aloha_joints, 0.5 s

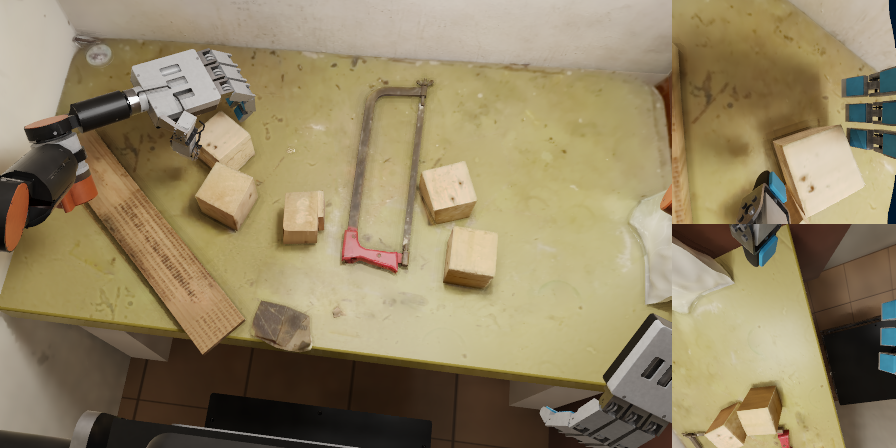R joints 19 85 73 67 -158 -98 -18, 272 -482 152, 55 0 -84, 48 -82 32, 141, tips -102 -34 150, -164 -200 127, -134 -219 125, -105 -236 123. L joints -16 93 104 -66 -116 -62 -36, 618 258 84, -2 23 -97, 93 -35 -11, 93, tips -102 49 144, -129 162 144, -99 177 142, -67 185 140. Camera 62 -55 1167, 35 4 -93, 12 -99 0
[-0.287, 1.631, 1.815, -1.151, -2.025, -1.081, -0.624, 0.64, -0.102, 0.049, 0.144, -0.129, 0.162, 0.144, -0.099, 0.177, 0.142, -0.067, 0.185, 0.140, 0.338, 1.482, 1.266, 1.172, -2.756, -1.719, -0.311, 1.00, -0.102, -0.034, 0.150, -0.164, -0.200, 0.127, -0.134, -0.219, 0.125, -0.105, -0.236, 0.123]

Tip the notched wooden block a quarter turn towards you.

[-0.244, 1.616, 1.797, -1.109, -2.021, -1.069, -0.616, 0.66, -0.102, 0.049, 0.144, -0.129, 0.162, 0.144, -0.099, 0.177, 0.142, -0.067, 0.185, 0.140, 0.338, 1.482, 1.266, 1.172, -2.756, -1.719, -0.311, 1.00, -0.102, -0.034, 0.150, -0.164, -0.200, 0.127, -0.135, -0.219, 0.125, -0.105, -0.237, 0.123]
